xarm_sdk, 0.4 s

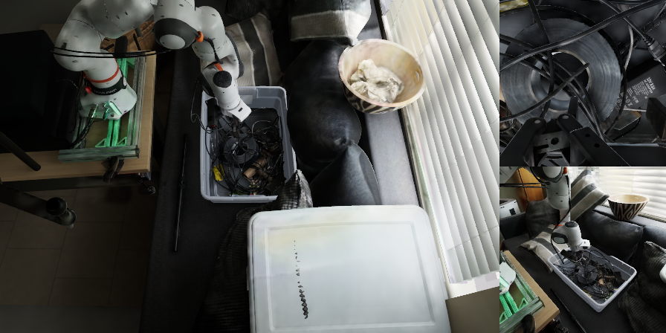R 461 -39 -192, 12 0 -99, 0 100 0, 68. Camera 472 -891 1128, 2 45 -89, 100 -6 -1
arm.set_servo_cartesian([460.9, -39.0, -192.4, -179.9, 7.1, 179.9])
arm.set_gripper_position(664)

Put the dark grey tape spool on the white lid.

arm.set_servo_cartesian([465.9, -40.2, -244.1, -179.9, 7.2, 180.0])
arm.set_gripper_position(662)
